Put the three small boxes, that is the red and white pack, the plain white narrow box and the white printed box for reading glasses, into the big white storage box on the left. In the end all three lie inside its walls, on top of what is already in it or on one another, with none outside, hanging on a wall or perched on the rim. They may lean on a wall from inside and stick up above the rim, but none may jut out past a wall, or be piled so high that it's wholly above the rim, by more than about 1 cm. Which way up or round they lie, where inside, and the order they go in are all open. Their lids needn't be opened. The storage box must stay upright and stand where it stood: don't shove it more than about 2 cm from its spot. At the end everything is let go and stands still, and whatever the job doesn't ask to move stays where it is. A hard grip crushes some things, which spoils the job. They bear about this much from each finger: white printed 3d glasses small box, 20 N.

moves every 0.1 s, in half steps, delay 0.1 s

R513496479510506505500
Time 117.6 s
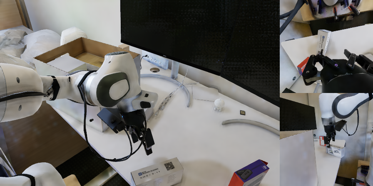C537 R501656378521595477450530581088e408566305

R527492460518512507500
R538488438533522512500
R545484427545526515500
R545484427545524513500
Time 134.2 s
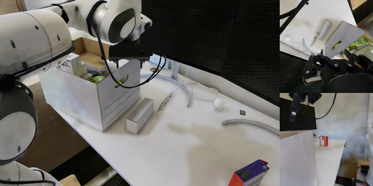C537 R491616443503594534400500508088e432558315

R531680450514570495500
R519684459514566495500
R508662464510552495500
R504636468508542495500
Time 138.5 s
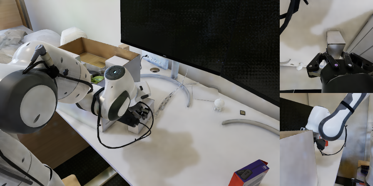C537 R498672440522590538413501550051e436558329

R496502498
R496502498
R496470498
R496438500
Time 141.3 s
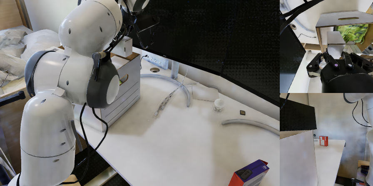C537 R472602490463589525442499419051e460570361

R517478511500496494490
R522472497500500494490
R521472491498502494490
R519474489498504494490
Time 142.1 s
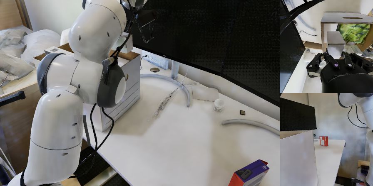C537 R473600493464590524446501416051e462575368

R498504500
R498504500
hold
hold
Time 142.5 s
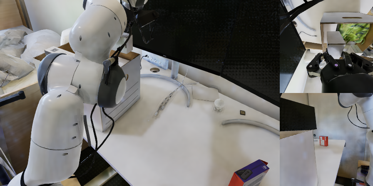C537 R473600493464590524445500417051e462575368

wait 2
R500524496
R503546492
R505570492
R505582492
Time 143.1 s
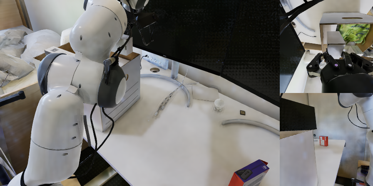C537 R474605493463590523444498417051e462575367

R501572490
R499558488506498498490
R497542488506498498490
R497530488506498498490
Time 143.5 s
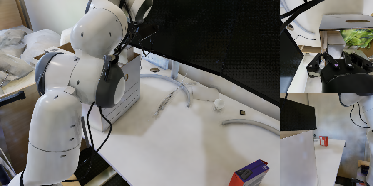C537 R474616493464591522444497417051e462573365

R497516490508498501490
R497506492508498501490
R498500494508498501490
R498498494506498500490
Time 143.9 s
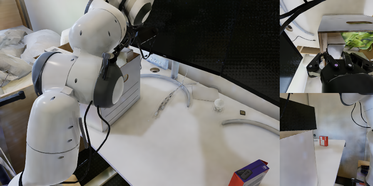C537 R474618492464591522444498417051e461572364

R498498494506498500490
R500498496508498501490
R498498496506498502490
R498498496
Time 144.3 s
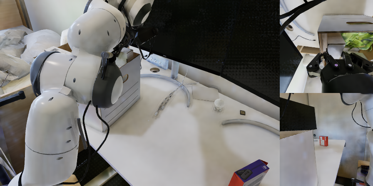C537 R474618492464590523445500417051e461571363

R498498496
hold
hold
hold
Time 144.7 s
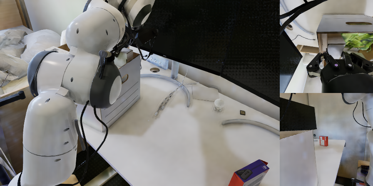C537 R474618491464590524445500417051e460570361

R502500504
R502500504
R502500504
R502500504500500500515
R502500504500500500515
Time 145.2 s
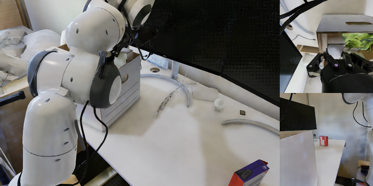C537 R473618491464590524445500417051e460570361

R502500504500500500515
R500500504500500500510
R500500504
R500500504
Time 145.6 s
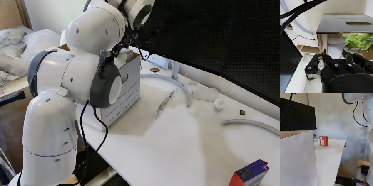C537 R474618491464590524445500417066e460570361

R500500504
R500500504
R500500504
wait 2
R508472497
R517440491
R552412463498510500500
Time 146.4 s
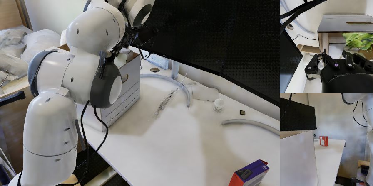C537 R474616492464590525445501417066e461570361

R582396435496520500500
R612412403496532502522
R626432380494540502522
R623458358494548504520
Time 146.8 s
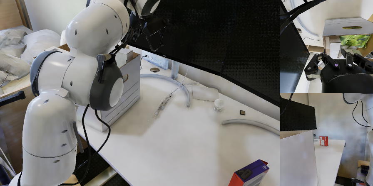C537 R490602484468590531436504423077e461568357

R614480343492554503510
R601500332492560503500
R593512330492564501500
R585524329494570502500
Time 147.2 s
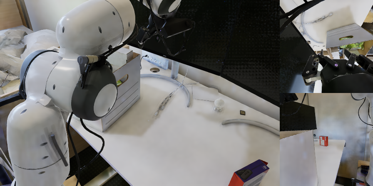C537 R509598467475590535420502440088e460564347

R581532327496572502500
R577540327496576502500
R577546327496576502500
R575550328494578500500
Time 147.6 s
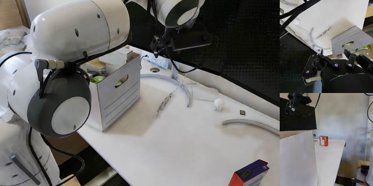C537 R528600443489590541403500474088e450559332

R575554330494578500500
R575558332492578497500
R577560337492578497500
R577564337492578499500
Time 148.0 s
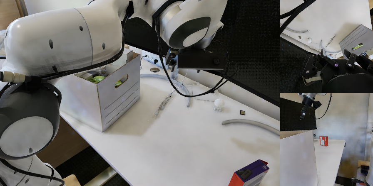C537 R541605423502591542400499507088e443557324

R578566339492578499500
R580572341492578499500
R582574343490576499500
R582580345490574499500
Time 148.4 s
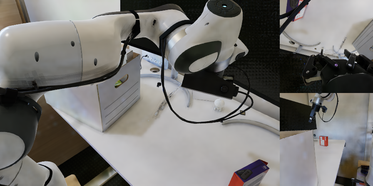C537 R558614399518591537412498548088e439557320

R582582347492570499500
R582588351492566501500
R583592355492564501500
R587600361492558501500
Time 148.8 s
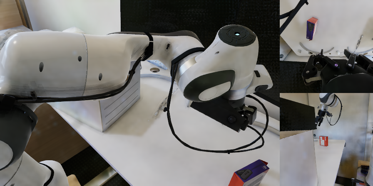C537 R572624377528592528433498574088e441557320

R587604367494552502500
R575594387494542502500
R562582402494534502500
R536552438494522502500
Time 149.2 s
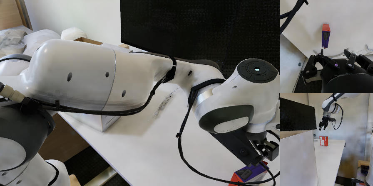C537 R585637359533592520451498587088e447557322

R514528467494512502500
R501510486494506500500
R497500492494504500500
R495500492494504500500
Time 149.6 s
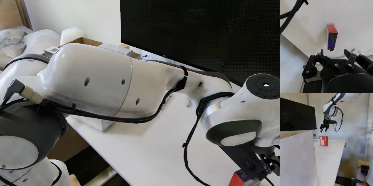C537 R588641356533593519454498589088e451558323

R493502492494504500500
R492504494
R492502495
R492502495
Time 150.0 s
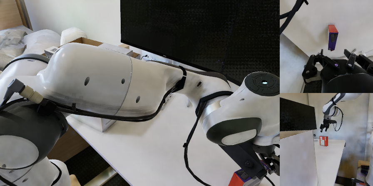C537 R588641356533593516456500590088e451558323

R492502495
R492502495
R492502497
R494500500
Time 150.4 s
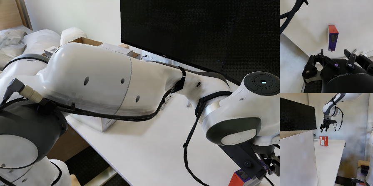C537 R587641355533593516456501590088e451558323

hold
hold
hold
hold
